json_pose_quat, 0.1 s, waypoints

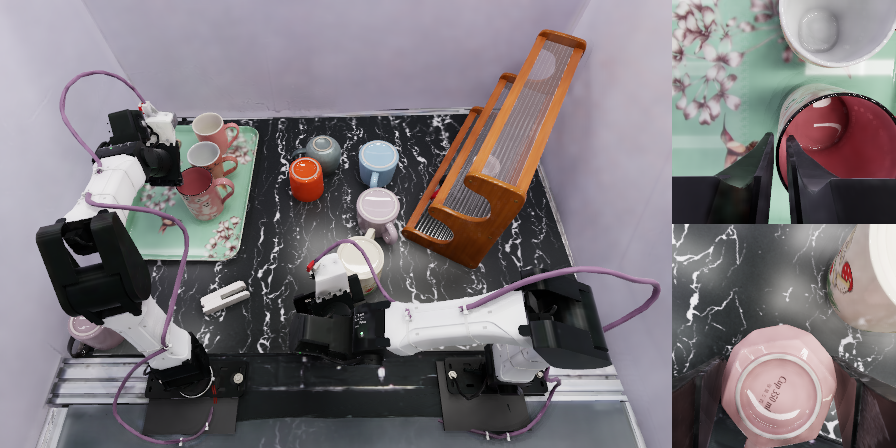R 121 36 89, 72 26 -65, 34 -94 1, 77. L 428 393 128, 63 0 -77, 0 -100 -1, 9. Camera -126 17 852, 51 0 -86, -1 -100 -1
{"right": {"position": [0.121, 0.036, 0.089], "rotation": [0.071, -0.893, -0.160, -0.414], "gripper": 0.077}, "left": {"position": [0.428, 0.393, 0.128], "rotation": [0.003, -0.942, 0.001, -0.336], "gripper": 0.009}}

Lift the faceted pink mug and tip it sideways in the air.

{"right": {"position": [0.121, 0.033, 0.078], "rotation": [0.063, -0.895, -0.161, -0.412], "gripper": 0.037}, "left": {"position": [0.430, 0.394, 0.113], "rotation": [0.006, -0.947, 0.002, -0.322], "gripper": 0.040}}
